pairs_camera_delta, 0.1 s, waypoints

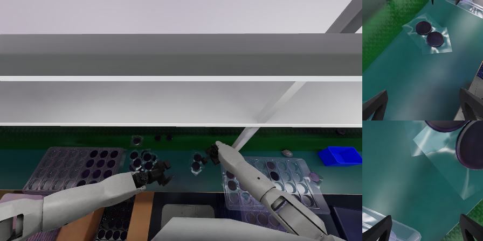R 232 285 952, 2 57 82, -50 -71 50, 79. L -74 305 782, 60 6 80, 56 69 -47, 84. Base. Camera 1012, -1 -56 -83

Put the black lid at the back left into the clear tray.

R: position x=-45 y=-13 z=+10 rotation rx=-0.5 ry=-4.8 rz=-6.8 grip=+1 | L: position x=+0 y=+0 z=+0 rotation rx=-0.1 ry=+0.2 rz=+0.0 grip=+1 | base forward=+0 left=+0 turn_left=+0.0
